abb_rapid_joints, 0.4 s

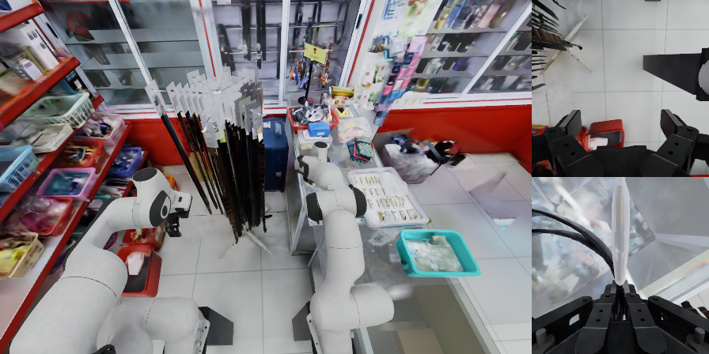R joints 3 56 -11 -74 11 129 70, 740 -367 26, 0 0 -100, -82 58 0, 5. L joints 0 -40 1 -153 -1 112 46, 329 305 314, -3 -1 -100, -100 1 3, 85. Camera -82 -41 1125, 62 -2 -78, -5 -100 -1
T_ROB_R: MoveAbsJ [3.0,56.0,-10.8,-73.9,11.4,128.7,69.9], vmax, fine, tool0;
T_ROB_R: g_MoveTo 4.6;
T_ROB_L: MoveAbsJ [0.0,-39.7,0.5,-152.7,-0.5,111.6,45.9], vmax, fine, tool0;
T_ROB_L: g_MoveTo 84.9;

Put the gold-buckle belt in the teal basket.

T_ROB_R: MoveAbsJ [3.3,55.4,-11.1,-74.4,11.2,128.3,70.2], vmax, fine, tool0;
T_ROB_R: g_MoveTo 0.4;
